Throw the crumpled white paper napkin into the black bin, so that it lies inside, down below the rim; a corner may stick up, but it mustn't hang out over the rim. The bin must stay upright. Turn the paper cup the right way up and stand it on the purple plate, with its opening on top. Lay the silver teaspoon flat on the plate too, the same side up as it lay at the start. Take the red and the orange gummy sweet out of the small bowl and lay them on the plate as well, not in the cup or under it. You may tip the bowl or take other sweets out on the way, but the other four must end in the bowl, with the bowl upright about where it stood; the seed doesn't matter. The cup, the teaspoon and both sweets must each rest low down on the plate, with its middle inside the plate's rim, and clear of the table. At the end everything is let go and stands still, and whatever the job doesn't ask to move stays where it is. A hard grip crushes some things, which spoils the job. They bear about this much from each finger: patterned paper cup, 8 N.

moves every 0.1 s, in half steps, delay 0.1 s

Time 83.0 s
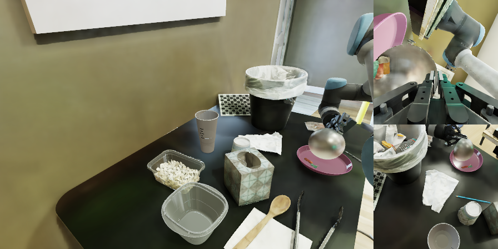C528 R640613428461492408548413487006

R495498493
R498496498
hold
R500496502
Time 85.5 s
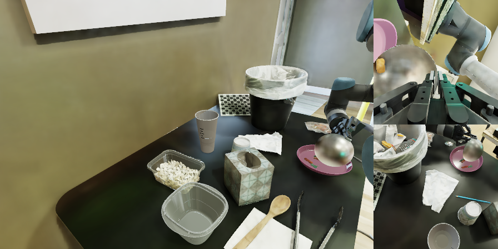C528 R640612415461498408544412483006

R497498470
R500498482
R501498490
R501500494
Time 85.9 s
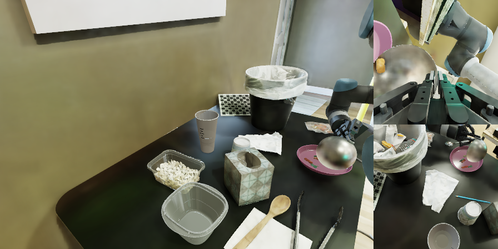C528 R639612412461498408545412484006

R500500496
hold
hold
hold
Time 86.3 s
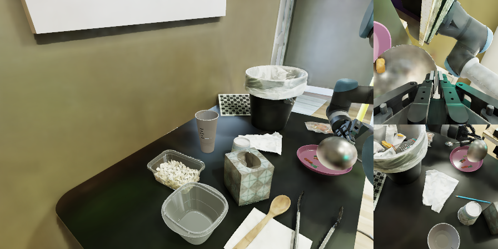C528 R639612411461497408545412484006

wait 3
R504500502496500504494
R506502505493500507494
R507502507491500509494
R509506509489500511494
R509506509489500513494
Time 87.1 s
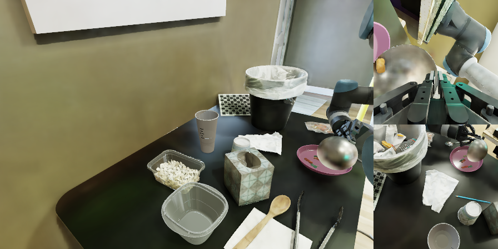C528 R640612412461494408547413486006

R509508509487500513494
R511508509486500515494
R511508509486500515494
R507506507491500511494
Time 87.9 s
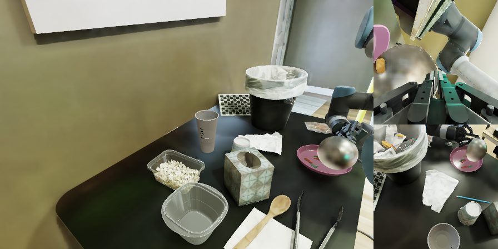C528 R642612413462485409554416492006

hold
hold
hold
hold
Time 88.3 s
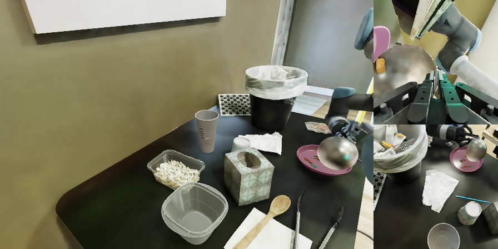C528 R642613413462484409554416492006

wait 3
R504496504498500502494
R509492509495500506494
R513488511495500508494
R515488514493500507494
R509490507495500508494
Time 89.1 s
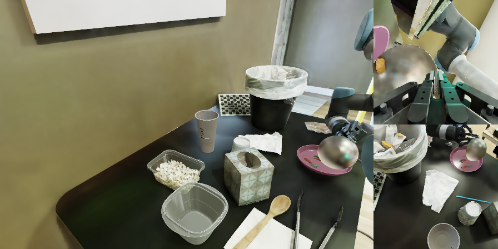C528 R643612414462482409555417494006

R500492500495500506494
R493496493
R489498487
R489498489
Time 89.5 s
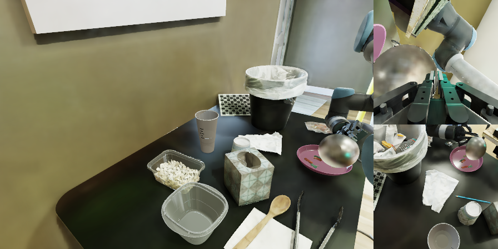C528 R643611415463479409557418495006

R491498491
R495498493
R496498498
R496498498
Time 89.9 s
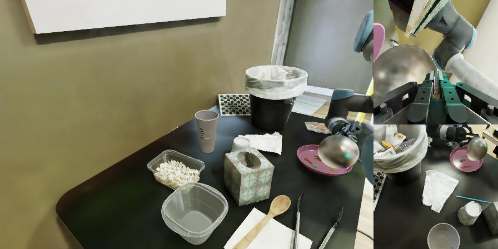C528 R643611413463478410558419496006

hold
hold
hold
hold
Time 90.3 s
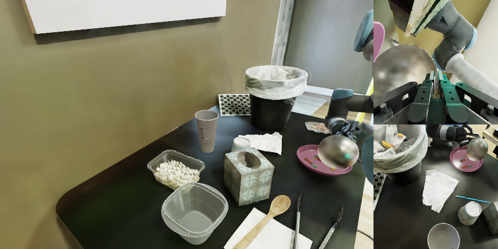C528 R642611413463479410558419496006

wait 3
R494484495504500496494
R487470489507500491494
R463460468530500465494
R443456448552500439494
R415458443573500417494
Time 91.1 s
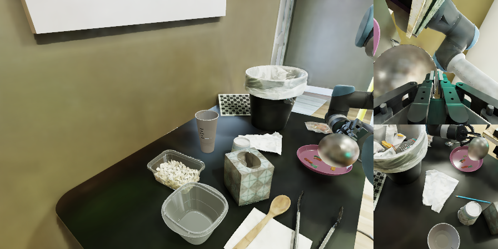C528 R640608412462485409554416492006

R397460441589502401494
R371468465595502393494
R352476489600502390494
R354488495602502388494
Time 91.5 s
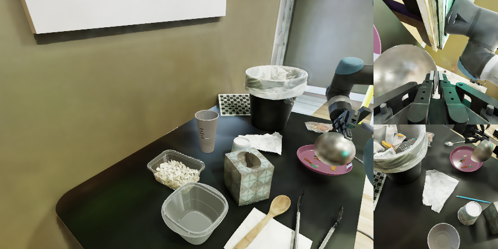C528 R629603405466530411519410462006

R360496494602502388494
R377506483604498390494
R392514475606496392494
R401520524603472414494
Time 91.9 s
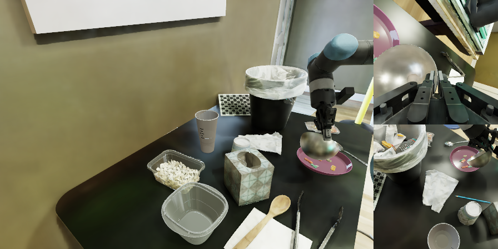C528 R612603404493574433481433428006

R406524575599448434494
R404526631591420451494
R402526673584400462494
R393528696576390468494
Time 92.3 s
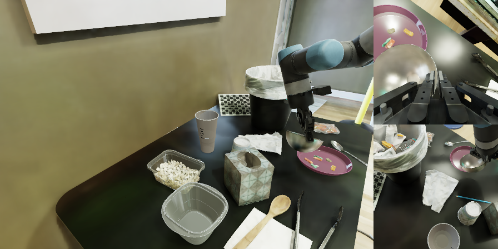C528 R601606411528592471483475405006

R388530708572386469494
R377532704559390476494
R367536698548398481494
R357540682533408487494
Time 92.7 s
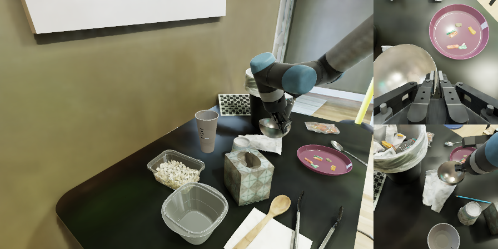C528 R586610438542588521533507406006

R350546672521416492494
R360552649513430495494
R372554630506440497494
R401566598502458498494
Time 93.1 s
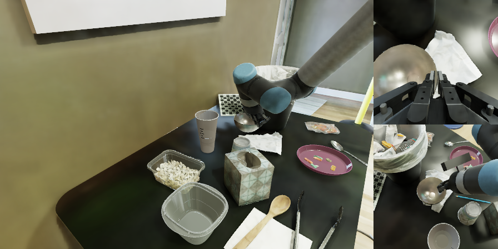C528 R571614456535585540560513421006

R426574573502470498494
R451574549500482500494
R469570531500490500494
R482560518
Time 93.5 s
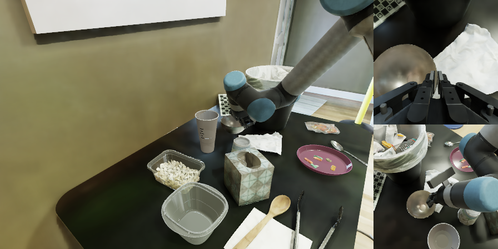C528 R560623466529584546571513431006

R489550511
R493536505
R496526504
R498516504
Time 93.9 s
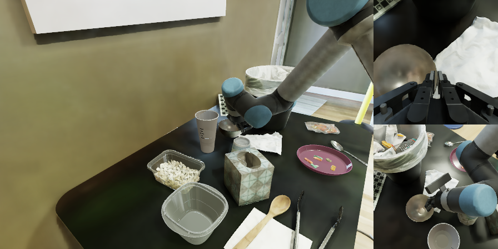C528 R559628467528584546572513432006

R498512502
R500508502
R500506502
R500506502
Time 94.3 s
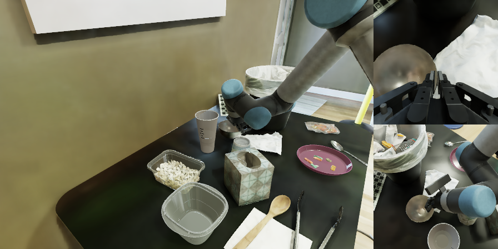C528 R559629467528584546572513432006

R500504502
hold
hold
hold
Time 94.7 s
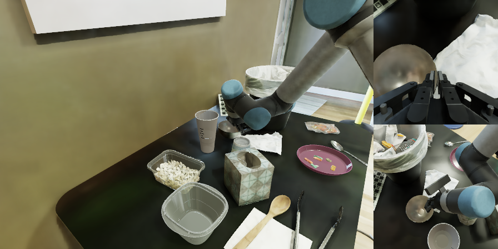C528 R559629467528584546572513432006

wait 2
R500500498500500500518
R500500498500500500518
R500500498500500500518
R502500498500500500518
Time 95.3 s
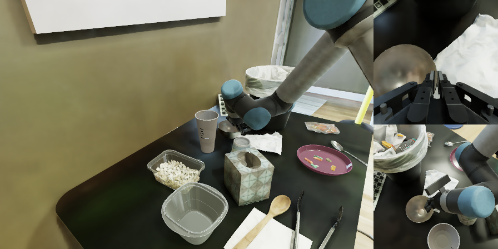C528 R559629467528584546572513432014

R502500498500500500510
hold
R495476489
R488452481
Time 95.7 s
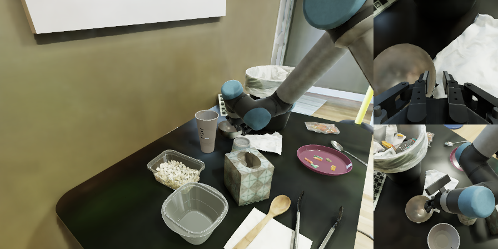C528 R559629467528584546572513432024

R500428458495500510500
R512408437488500517500
R554412407476500536500
R592422385464500553500
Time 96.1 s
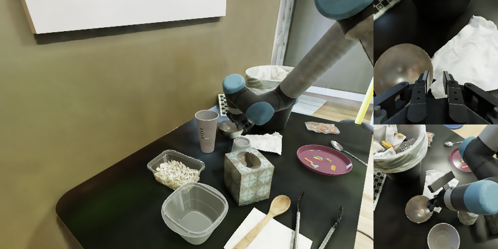C528 R559623463526586544572514432024

R629442375456488556508
R654458369454476556508
R675480381456450538508
R688498393462426522508
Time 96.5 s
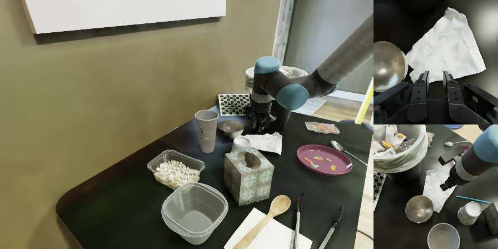C528 R576615447503596526572517433030

R696516408469404505500
R703528418477388494500
R707536425481378488500
R710542429484370484500
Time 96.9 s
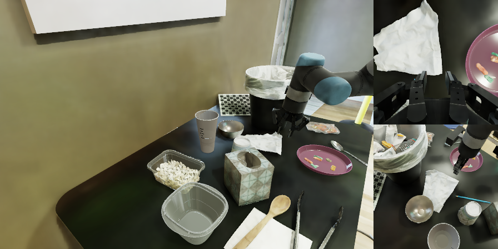C528 R599618436493599513593511464032

R710544431484370482500
R710544433484368480500
R683538442488384483500
R658532450489402485500
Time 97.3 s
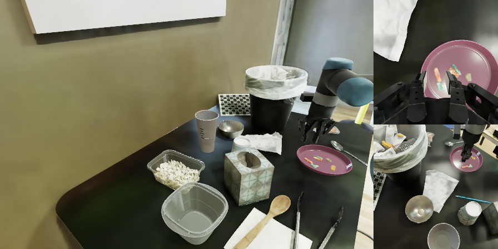C528 R622623429496600504599503512032

R612522463491430489500
R571512477495456493500
R537506488496476496500
R519502496498488498500
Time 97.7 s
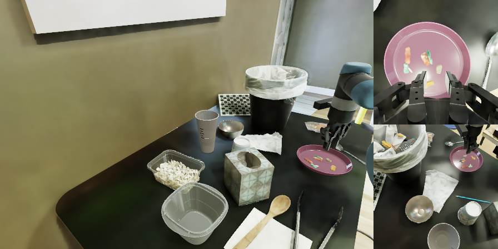C528 R635625425500600500592500539032

R508500499
R504500500
hold
hold
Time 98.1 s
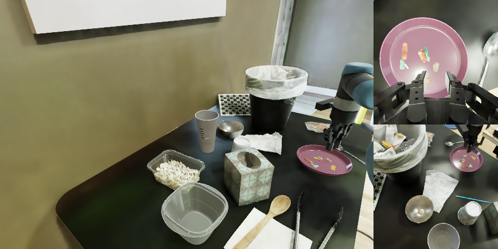C528 R636626425500600500591500542032

hold
hold
R502522498500506500489
R502544496502508500489
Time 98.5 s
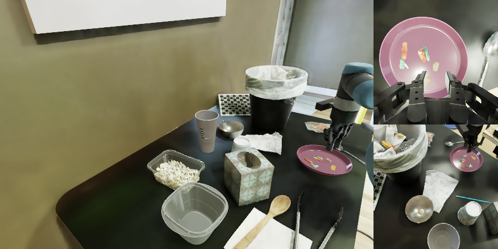C528 R636626425500600500591500542032

R502564496502508500489
R503576494502508500490
R501570494500506500500
R500562496
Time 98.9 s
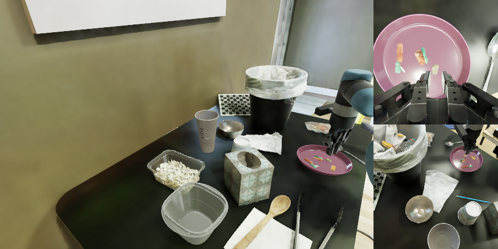C528 R637632424500600500592500539021

R500548496
R500538498
R500526498
R498516498
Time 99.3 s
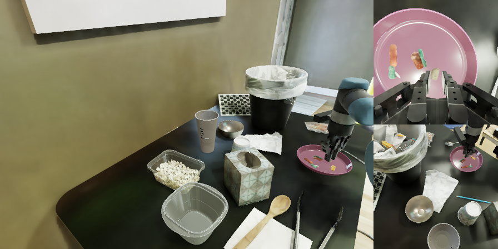C528 R637639424500600500593500538021

R498510498500500500479
R498506498500500500479
R498504498500500500479
hold
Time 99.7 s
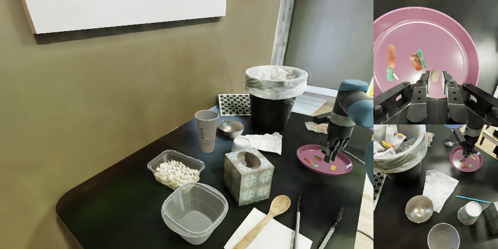C528 R637640424500600500593500538010

R497498494500500500490
R497498494500500500490
R496498496500500500490
R498498496
R498498498
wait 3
R496470500
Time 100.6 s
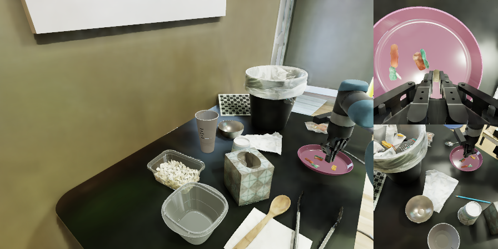C528 R636639424500600500593500538010

R496444502
R481412512502502500490
R466390521504502502490
R417396548508504505490
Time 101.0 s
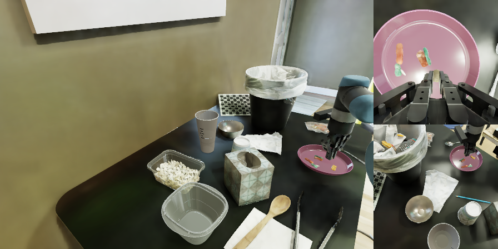C528 R635633424500600500593500537010

R370408569513506507490
R328424589517508508490
R301436602519508510490
R284442609521510510490
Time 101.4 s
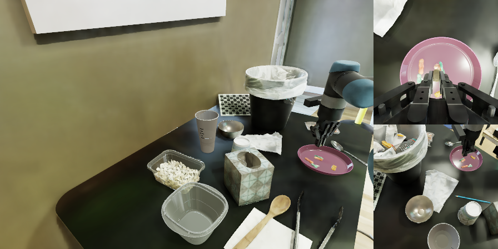C528 R623623430498600504594500535010

R275448612521510510490
R271452613521510510490
R269458615519510510490
R277472620517508510490
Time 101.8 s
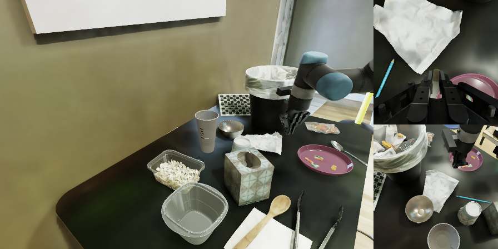C528 R597616443495599513595501532010

R284484625515508510490
R298506628511506507490
R307524633508504505490
R333548624
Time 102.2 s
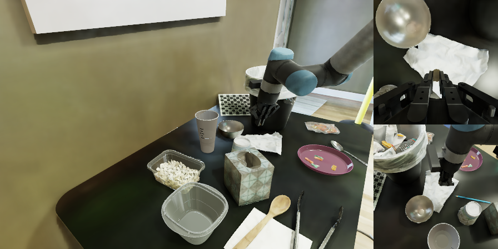C528 R568614460491598520596503528010

R353568616
R390592591
R420612570
R449612549
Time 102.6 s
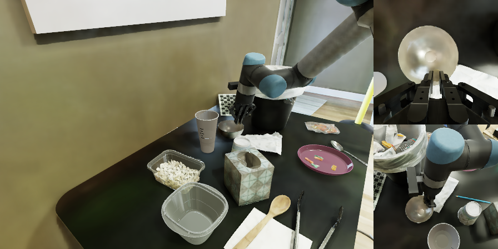C528 R552622473491597521596503528010

R466608535
R481588524
R488572515
R493548509
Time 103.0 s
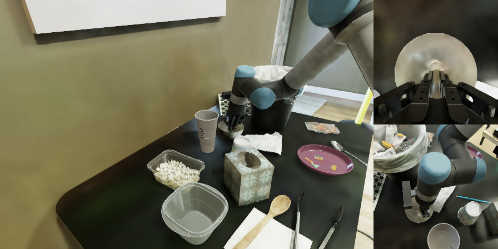C528 R549633476491597520596503528010

R495532508
R497518506
R497512506
R498508504
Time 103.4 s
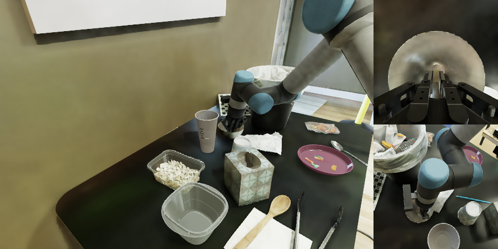C528 R548637476491597520596503528010

R498506504
R498504504
R500502504
hold
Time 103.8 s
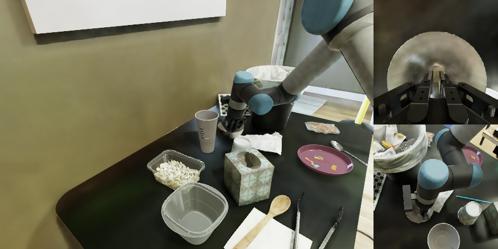C528 R548638477491597521596503528010

hold
hold
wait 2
R500498498500500500514
R500498498500500500514
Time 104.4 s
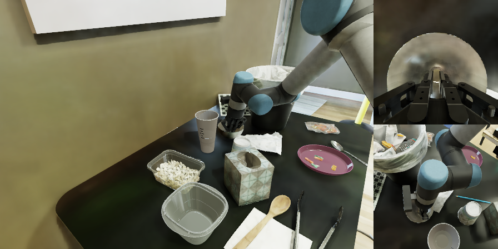C528 R548638477491597521596503528010

R503470494500500500514
R505442488500500500514
R514398477500500500508
R522364466
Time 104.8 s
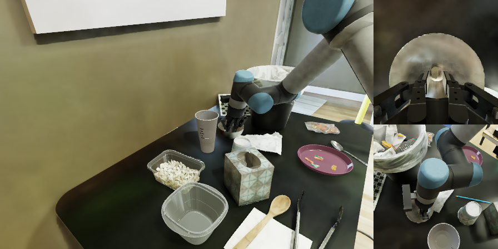C528 R548634476491597521596503528024

R557362435
R590374409
R625404380500500498500
R651432363
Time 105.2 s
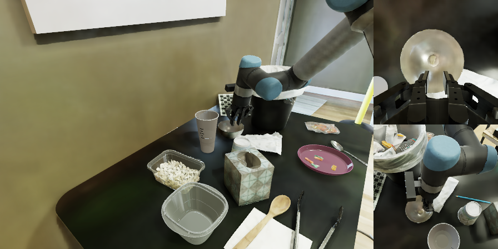C528 R554620471491597521596503528024

R668464350494496495508
R676488347493494493508
R681512346487490493508
R681528346483486490508
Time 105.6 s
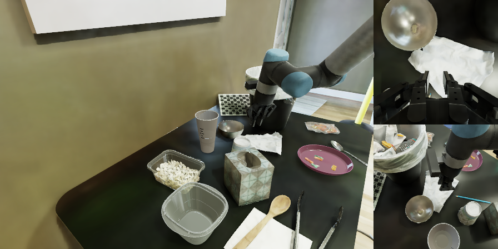C528 R573614454493598519596502529027

R683540346479484490500
R683546346477482490500
R678548351477482490500
R674550353477482490500
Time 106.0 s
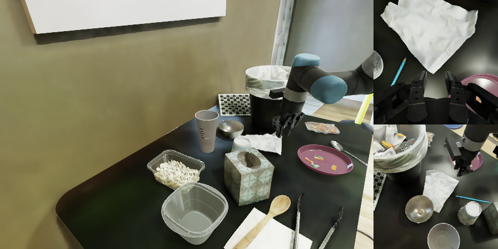C528 R598619434496599510593500536032

R646542374481484492500
R621536396483488494500
R580524428488492495500
R549514455494494497500
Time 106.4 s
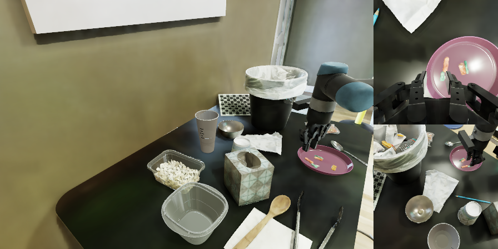C528 R615624420499600501591500542032

R527506475
R513502487
R507500493
R502500496
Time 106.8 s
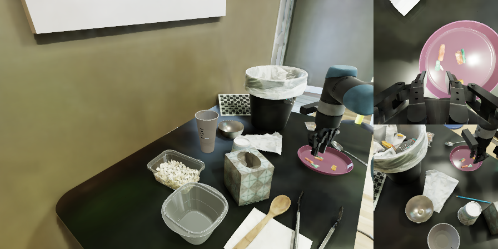C528 R618625417500600500590500543032

hold
hold
hold
hold
